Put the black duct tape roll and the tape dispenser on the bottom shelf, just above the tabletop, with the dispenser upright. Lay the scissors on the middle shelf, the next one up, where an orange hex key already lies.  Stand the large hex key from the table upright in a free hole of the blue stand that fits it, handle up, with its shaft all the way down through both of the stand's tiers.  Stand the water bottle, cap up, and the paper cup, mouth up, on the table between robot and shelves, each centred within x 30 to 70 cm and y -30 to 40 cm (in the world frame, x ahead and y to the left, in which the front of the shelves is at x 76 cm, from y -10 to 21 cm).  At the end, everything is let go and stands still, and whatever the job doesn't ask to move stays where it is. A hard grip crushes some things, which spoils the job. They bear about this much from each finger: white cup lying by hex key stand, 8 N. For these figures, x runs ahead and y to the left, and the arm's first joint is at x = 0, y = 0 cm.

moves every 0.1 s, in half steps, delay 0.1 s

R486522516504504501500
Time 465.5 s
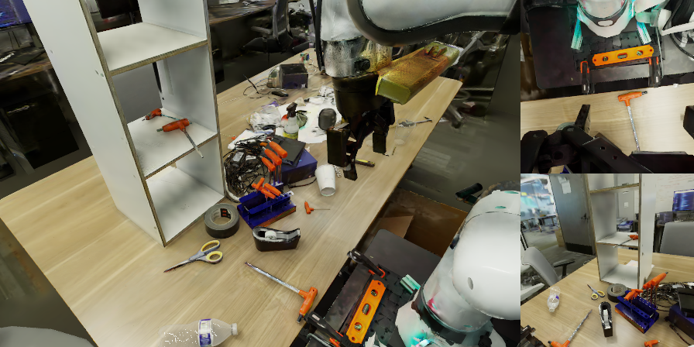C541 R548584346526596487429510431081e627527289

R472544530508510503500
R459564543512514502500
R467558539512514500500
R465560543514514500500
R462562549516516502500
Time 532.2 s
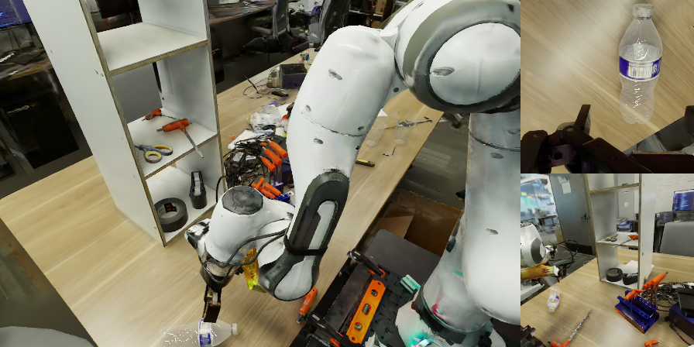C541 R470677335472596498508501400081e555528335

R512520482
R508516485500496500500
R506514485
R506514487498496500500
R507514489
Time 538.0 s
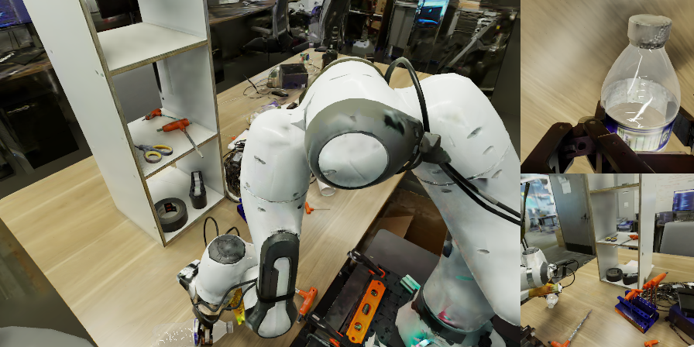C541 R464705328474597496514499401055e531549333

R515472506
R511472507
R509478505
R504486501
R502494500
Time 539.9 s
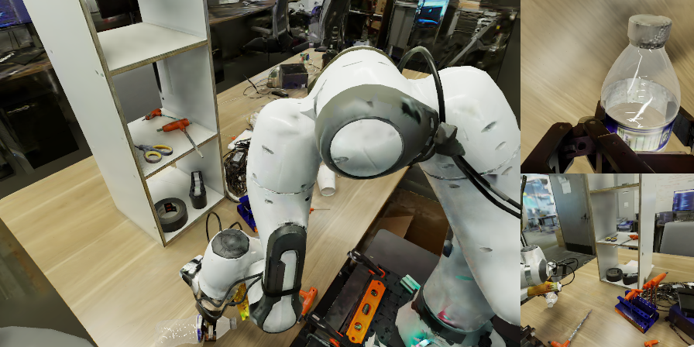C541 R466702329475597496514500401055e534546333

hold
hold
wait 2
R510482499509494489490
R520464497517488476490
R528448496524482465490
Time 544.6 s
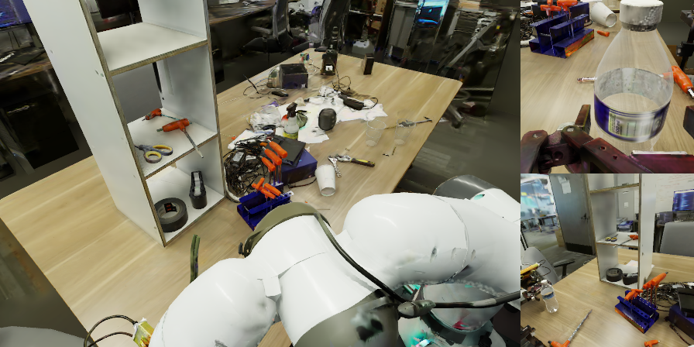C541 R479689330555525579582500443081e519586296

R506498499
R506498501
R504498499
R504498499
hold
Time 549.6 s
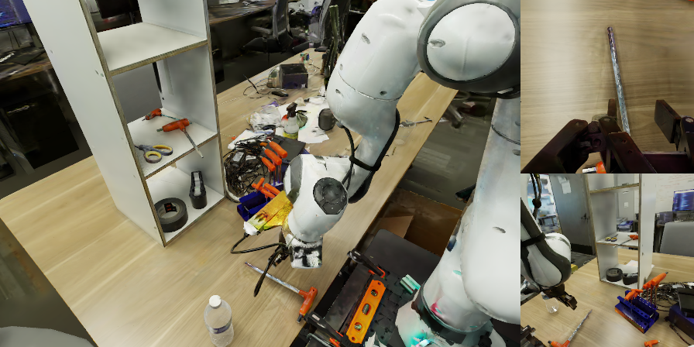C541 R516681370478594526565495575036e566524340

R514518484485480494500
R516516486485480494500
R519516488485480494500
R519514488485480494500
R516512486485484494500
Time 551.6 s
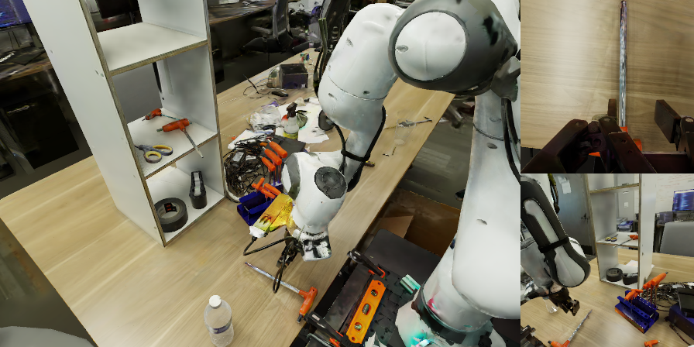C541 R520685369480597513553500585036e564527347

hold
hold
hold
hold
hold
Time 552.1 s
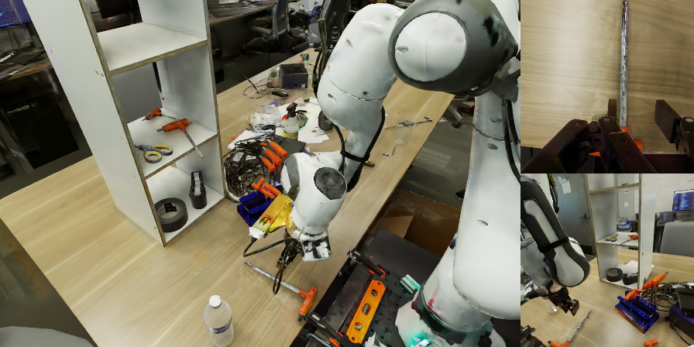C541 R520685368480597513552499585036e563528348

R495528505
R489556507
R489558509
R487578512
R483590512
R483574510
R481578506e484562577
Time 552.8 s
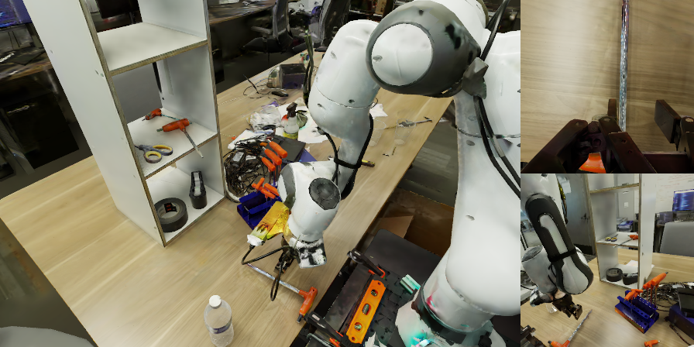C541 R518694370480597514552498586036e560533355

R477582507499504504500e486566576
R477582509
R479580509
R481568506
R480556505
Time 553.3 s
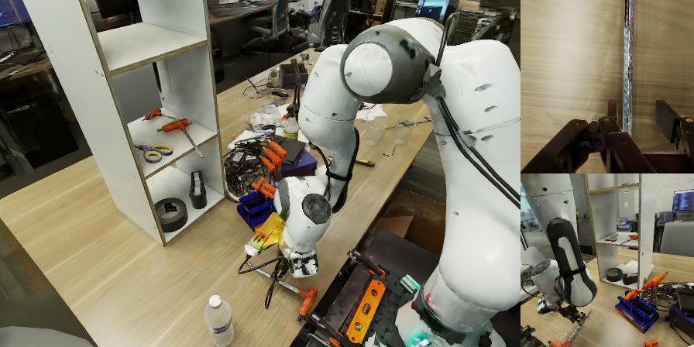C541 R516707372480597514553499585036e556543365

R482546504
R484534504e509534539
R486528502e515528536
R490518501
R494512501
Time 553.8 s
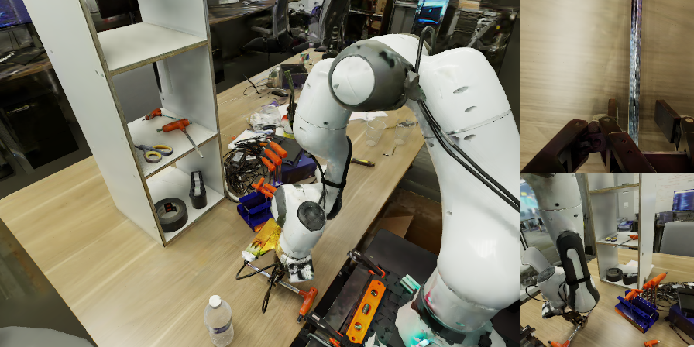C541 R514714372480597513552499585036e554549370

R494508501
R492506499
R492504497500502502464
R496504497500504500464
R500504498500504500466
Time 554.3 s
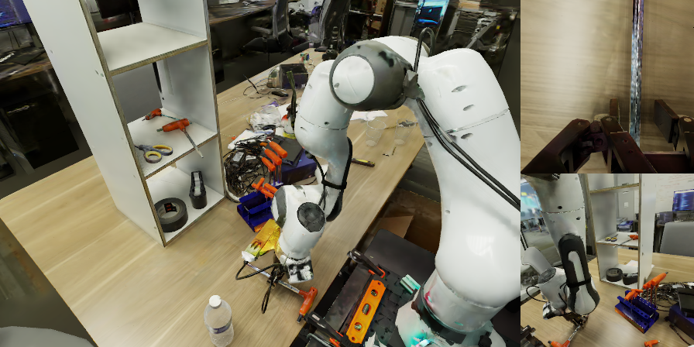C541 R513715373479597513552500585029e555551372

R502502500500502500476
R502502500500500500485
R502500500500500500490
R502500500500500500490
R502500500500500500490
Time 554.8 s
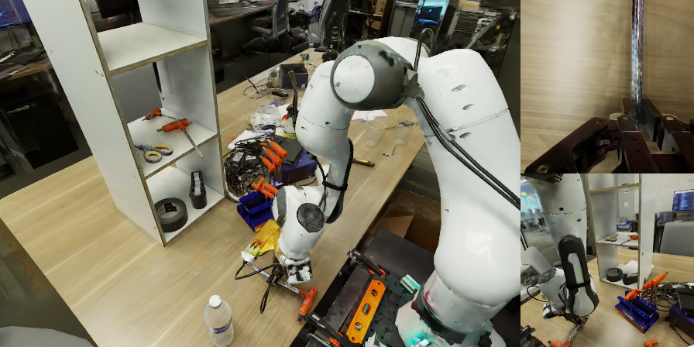C541 R513715372479597513553500585010e556551373

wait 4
R502484500
R504468499
R504468499
R502468500
R502470500
R500470500
R502472500
R500472500
R500474500
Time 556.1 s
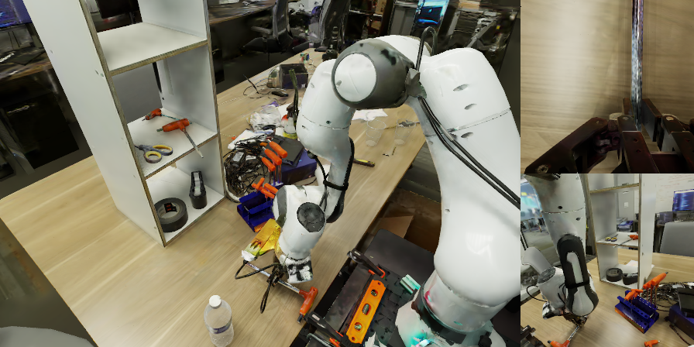C541 R513714372479597513554500584010e556550372

R500480500
R502490500
hold
R504504499
R502506500
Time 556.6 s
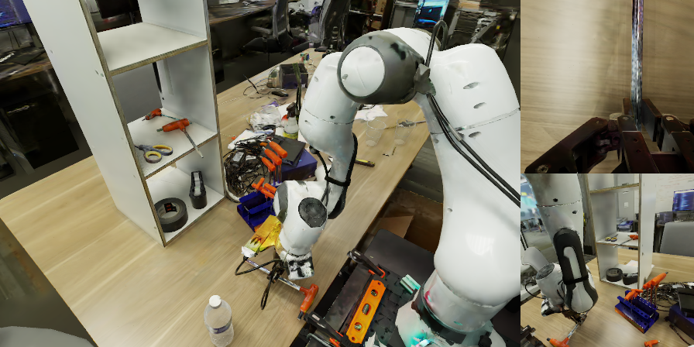C541 R514710373479597513553500585010e557547370

R500506500
R498506498
R496506499
R496506499
R496504501
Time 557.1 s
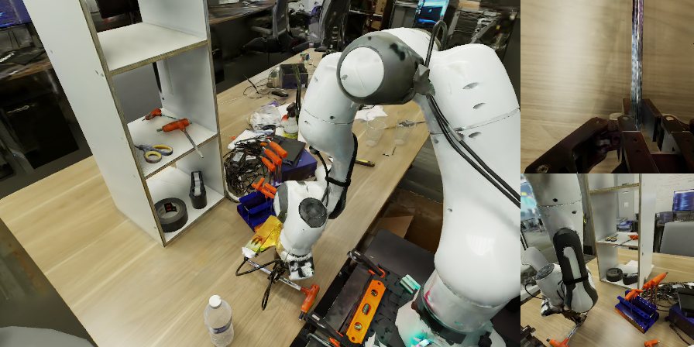C541 R514710372479597513553500585010e557547370

R496504501
R496504502
R496504502
R496504501
R498504500
R498504498
hold
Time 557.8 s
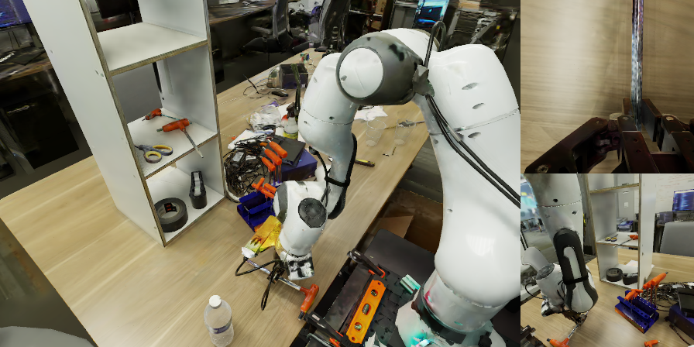C541 R514711373479597513553500585010e557547370

hold
hold
hold
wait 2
R506488515500516500490
R512478531500532500490
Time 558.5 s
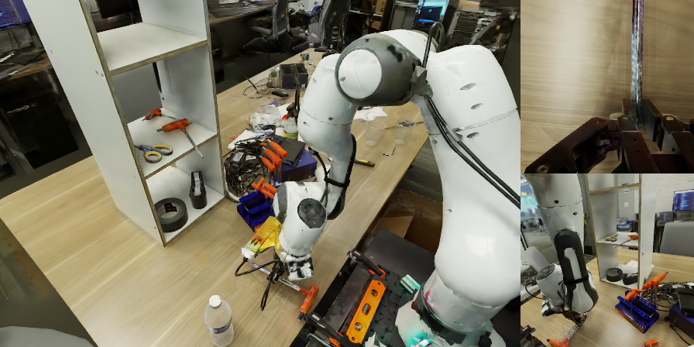C541 R514711372479597513554500584010e557548370

R517470542500546500490
R520464548500552500490
R520464546502556500490
R519468542502556500490
R520474534504556499490
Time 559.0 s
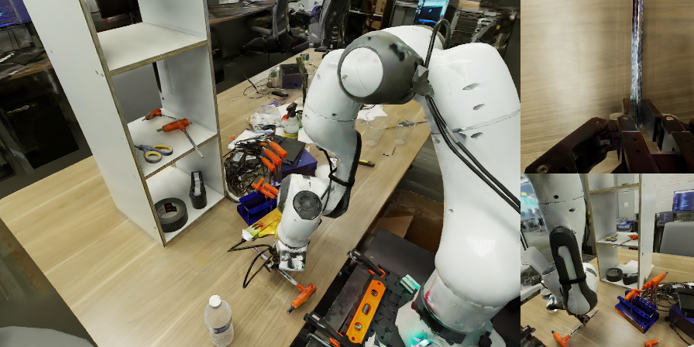C541 R515709380484597517575501566010e558546370

R524478529504556499490
R530480526504556498490
R532482530504556498490
R534484532504556498490
R534484532506556497490
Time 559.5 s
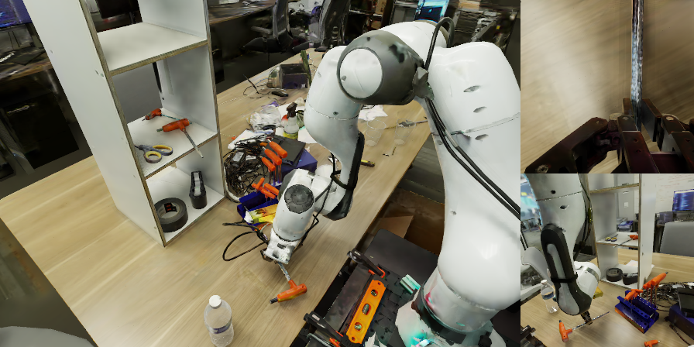C541 R517708386491598520593502535010e557545368

R537486534506556497490
R539488535506556497490
R541492539507558495490
R544496543507558495490
R546504547507558493490
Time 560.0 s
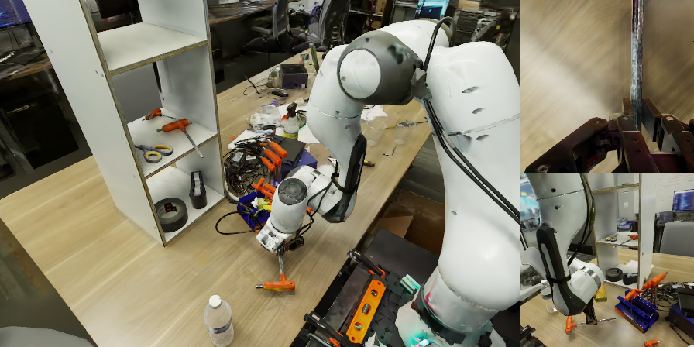C541 R519708392497598521600503501010e558544368

R548512548505556493490
R548524546505554493490
R546536547503550494490
R539544533501536494490
R531548520501522494490
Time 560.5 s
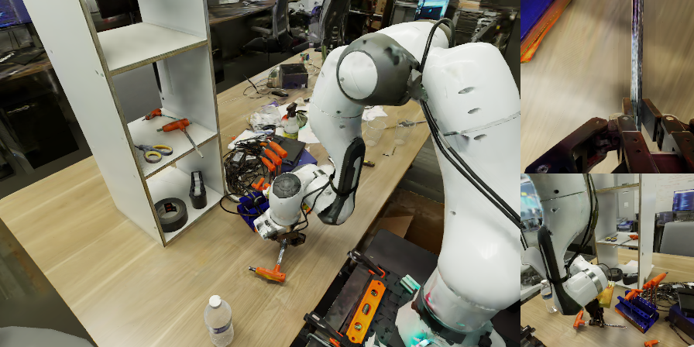C541 R523710400505597523595502469010e558546370

R526538511501512494490
R521526505501508494490
R519514508513504490490
R519506508522504485490
R519500508532502482490
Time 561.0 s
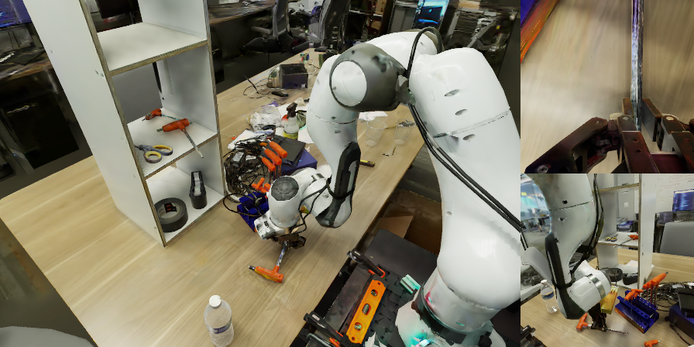C541 R525715402508597522592501462010e556550372

R515498506536500481490
R515496506538500481490
R515496508540500483490
R519496508540500483490
R521496507540500483490
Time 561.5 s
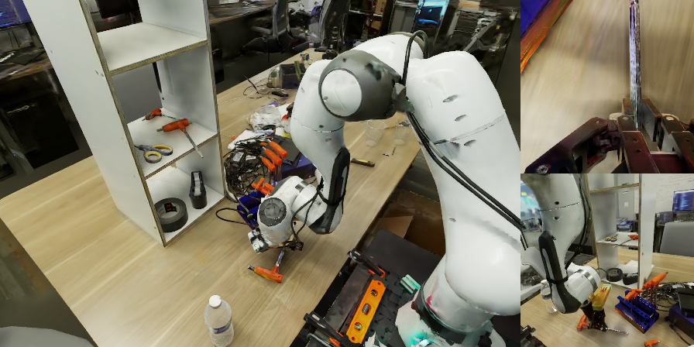C541 R524715402517590540592500461010e549550366

R523496507538498483490
R523496509538498483490
R521496509540498483490
R521496509540498483490
R519496510540500483490
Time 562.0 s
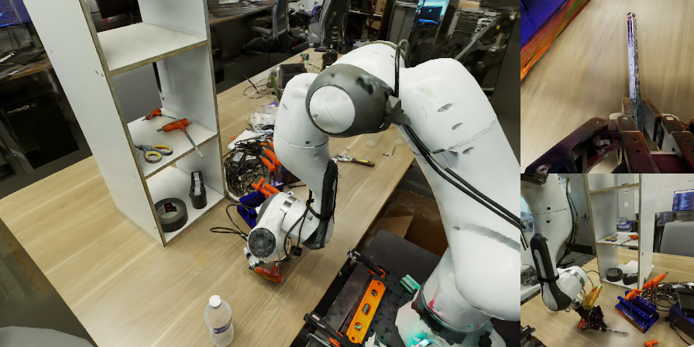C541 R525714402525578558592500461010e542552359

R517498510540500483490
R517498510540502483490
R517500510540502483490
R517500510530502486490
R517500510521502489490
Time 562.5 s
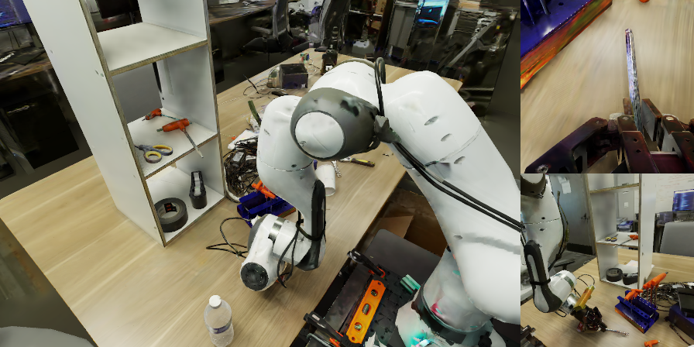C541 R525713402530562573592500462010e534557354

R517484510511502495490
R517468510507502495490
R517454510508502497490
R517440510508502497490
R519442510507502495490
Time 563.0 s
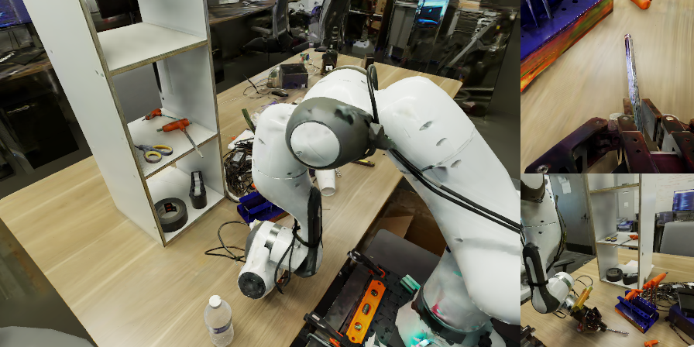C541 R525713403530559575593501462010e532559352

R523448507505502495490
R527458505505502493490
R529466502505500493490
R529470502505500491490
R529470504505500491490
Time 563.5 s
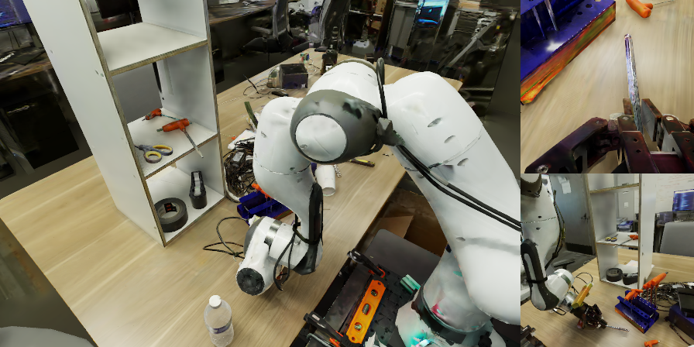C541 R524709403530558575592502462010e534556351

R523474503503500494490
R514480502
R506488501
R502494502
hold
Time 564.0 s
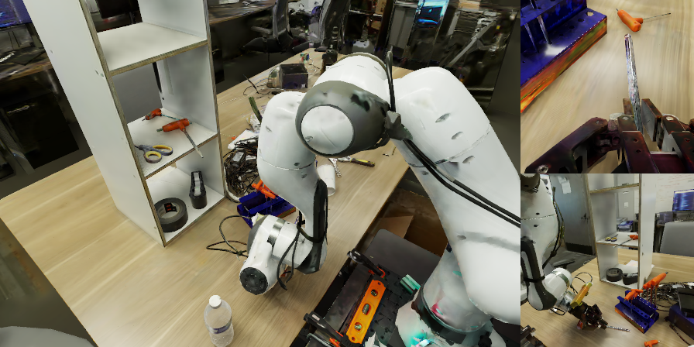C541 R527706404532556576592499462010e535554352

R498504500
R498506498
R498506500
R498506500
R498506500
R498506500
R498506500
R498506500
R498506500
R498504500
R498504500
R496504502
R496502502
R496502502
hold
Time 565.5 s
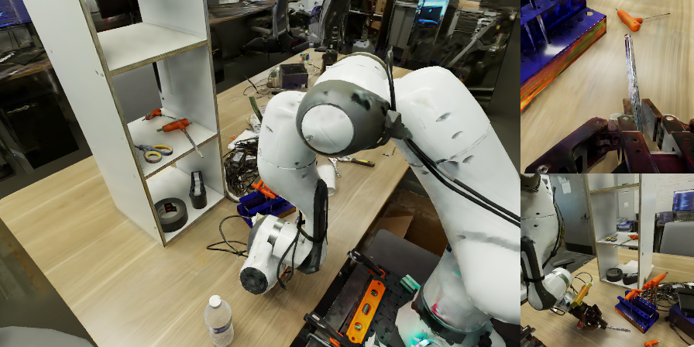C541 R527706403532556576592499462010e536554352

hold
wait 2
R511476509493512509490
R523452519484522516490
R532432528475532523490
R539414533469536528490
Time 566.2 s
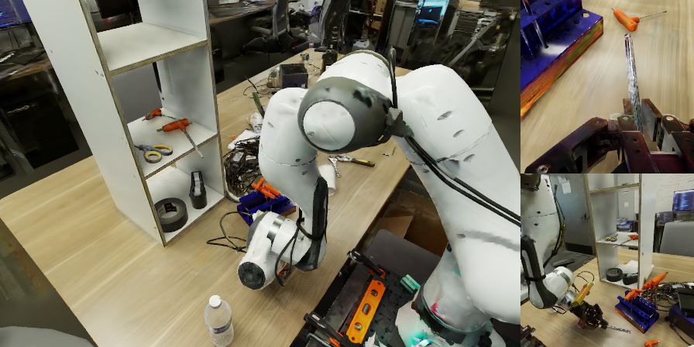C541 R528705405535559573590501456010e538552353

R542404531468536530490
R543402525468534532490
R541408519470534534490
R536414514472534534490
R530420514472532536490
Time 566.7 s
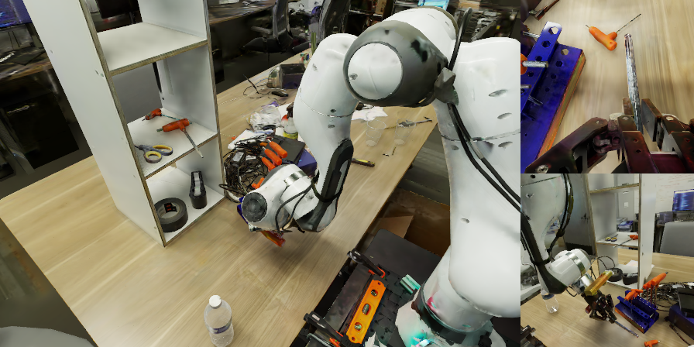C541 R534692413538576552575507434010e556537357

R524426515474532536490
R521432520476532535490
R517436520476532535490
R513444523476532535490
R509448523478532537490
